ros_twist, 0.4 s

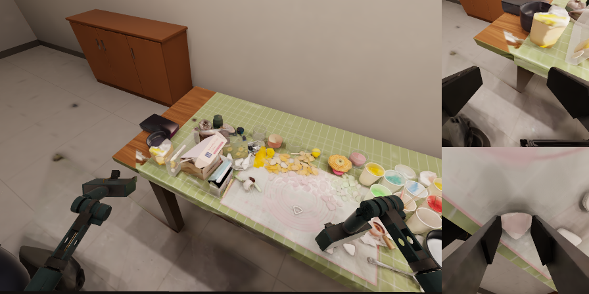R 370 -394 20, 0 0 -100, 31 -95 0, 36. L 608 404 93, 76 0 -65, 0 -100 -1, 80. Base. Camera 105 0 824, 69 0 -73, 0 -100 0

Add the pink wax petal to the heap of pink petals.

right_twist: {linear: {x: 0.002, y: -0.001, z: 0.002}, angular: {x: 0.00, y: -0.01, z: -0.01}}
right_gripper: {position: 0.022}
left_twist: {linear: {x: 0.000, y: 0.000, z: 0.000}, angular: {x: 0.00, y: 0.00, z: 0.00}}
left_gripper: {position: 0.079}
cmd_vel: {linear: {x: 0.000, y: 0.000}, angular: {z: 0.000}}
